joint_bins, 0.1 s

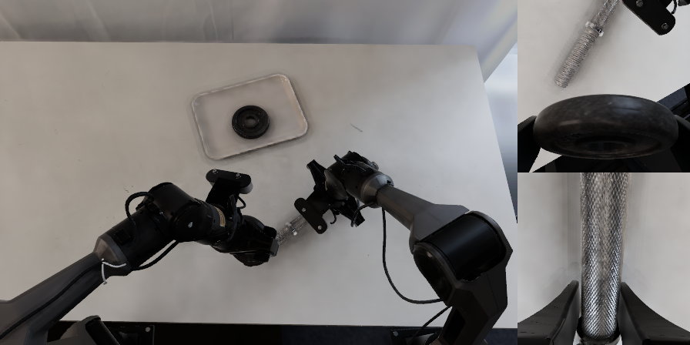R joints 23 110 -63 -8 40 -92, 318 -129 34, 14 -2 -99, 79 61 10, 27. L joints -49 76 -59 -18 57 -20, 177 48 207, 5 -40 -92, -34 -87 36, 94. Camera -14 21 930, 41 1 -91, 1 -100 -1

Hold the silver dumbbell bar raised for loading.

128 128 128 128 128 128 70 128 128 128 128 128 128 192
